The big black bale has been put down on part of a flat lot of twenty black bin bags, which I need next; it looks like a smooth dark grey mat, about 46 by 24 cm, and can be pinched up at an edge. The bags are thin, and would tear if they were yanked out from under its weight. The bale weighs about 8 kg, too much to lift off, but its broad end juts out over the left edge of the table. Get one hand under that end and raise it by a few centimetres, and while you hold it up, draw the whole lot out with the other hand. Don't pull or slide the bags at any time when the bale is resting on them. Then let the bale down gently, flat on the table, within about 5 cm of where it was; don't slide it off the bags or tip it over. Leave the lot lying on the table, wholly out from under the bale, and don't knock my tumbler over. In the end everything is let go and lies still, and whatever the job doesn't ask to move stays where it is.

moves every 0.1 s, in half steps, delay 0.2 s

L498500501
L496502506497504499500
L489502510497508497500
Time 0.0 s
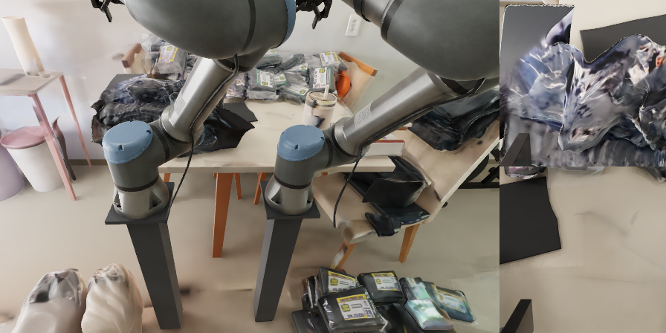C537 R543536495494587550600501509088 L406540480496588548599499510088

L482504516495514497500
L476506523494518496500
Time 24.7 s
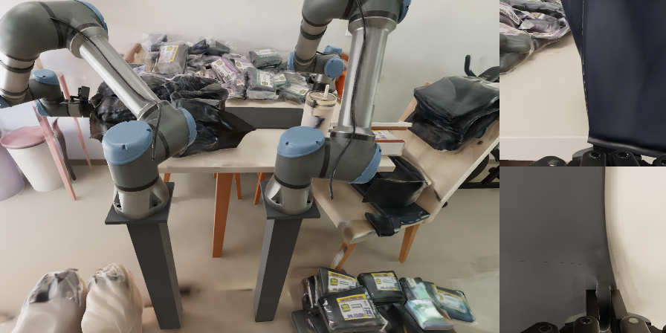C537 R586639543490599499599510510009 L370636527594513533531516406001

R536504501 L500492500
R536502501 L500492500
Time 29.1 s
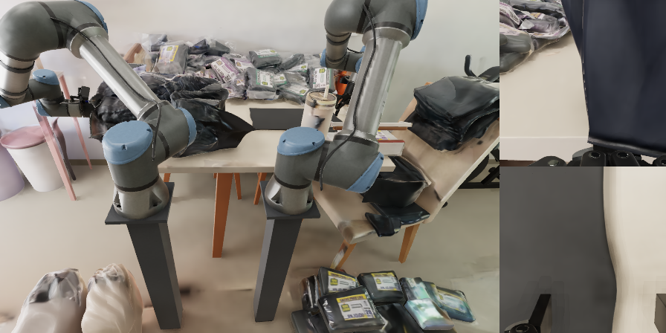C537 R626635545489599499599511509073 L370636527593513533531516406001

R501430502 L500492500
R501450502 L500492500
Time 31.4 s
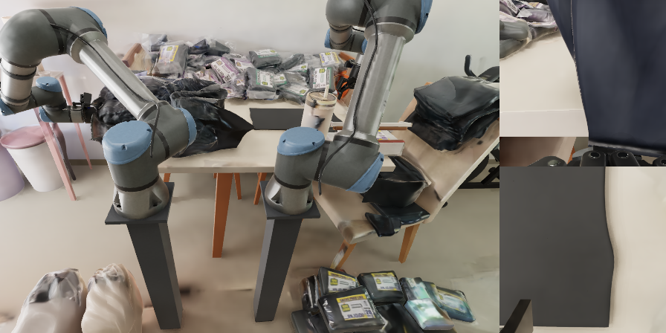C537 R626618546489599499599511509088 L370644528594513533531515406001

L498512501
L498510501
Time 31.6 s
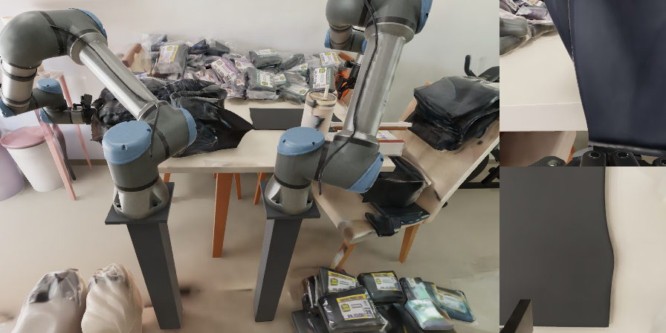C537 R626618546489599499599511509088 L370645528594513533531515406001

L500508500
L500506500
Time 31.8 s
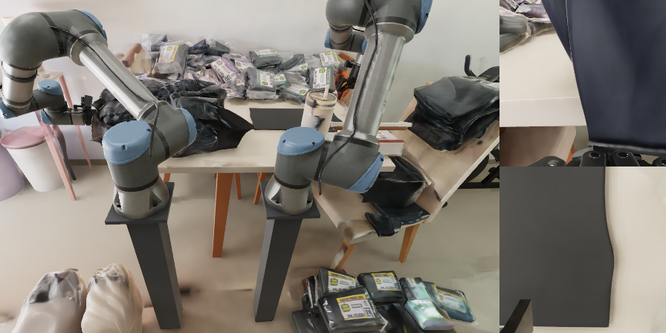C537 R626618546489599499599511509088 L370647528594513533531515406001

L498506501
L498506501
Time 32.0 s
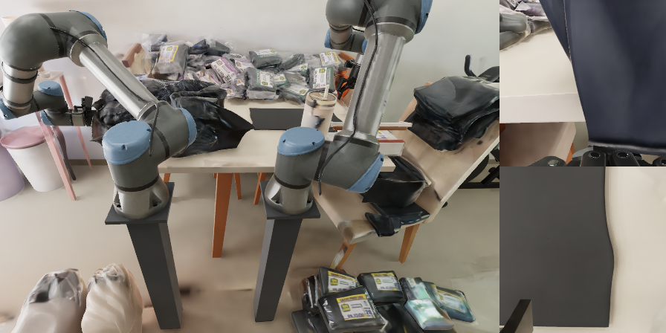C537 R626618546489599499599511509088 L370647528594513533531516406001

L500508500
L500512500
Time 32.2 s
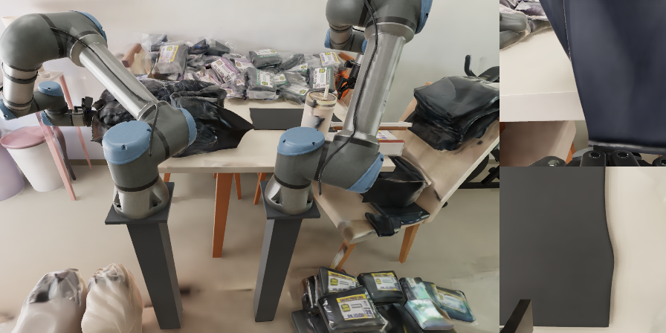C537 R626618546489599499599511509088 L370648528594513533531516406001

L500516500
L500520500
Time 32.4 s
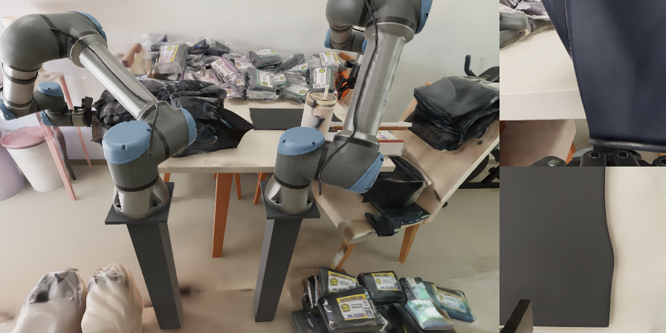C537 R626618546489599499599511509088 L369648528594513533531516406001

L500520500
L490514495
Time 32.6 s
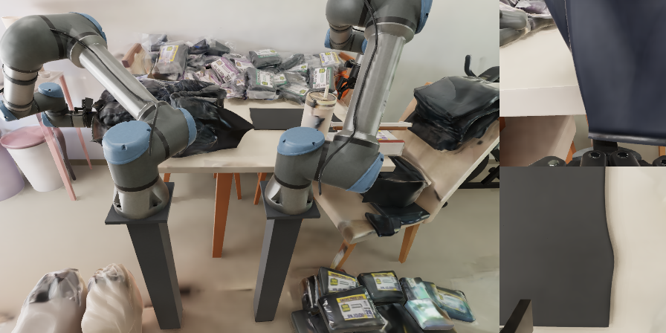C537 R626618546489599499599511509088 L369650528594513533531515406001

L478508490
L470504487
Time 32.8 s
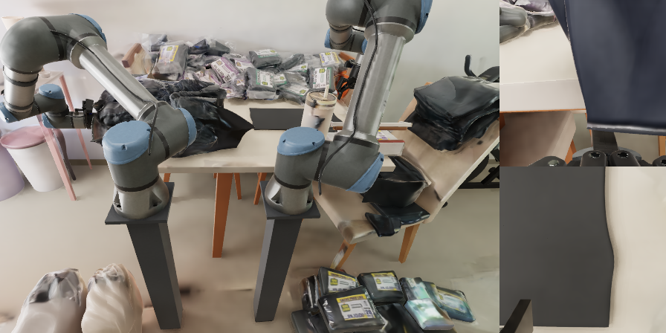C537 R626618546489599499599511509088 L369651528594513533531515406001

L470504487
L470504487500502500540
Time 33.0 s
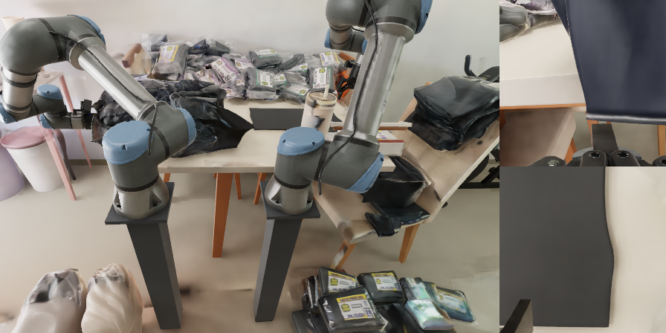C537 R626618546489599499599511509088 L367651527593513533531516406001

L468504487500500500540
L469504489500500500540
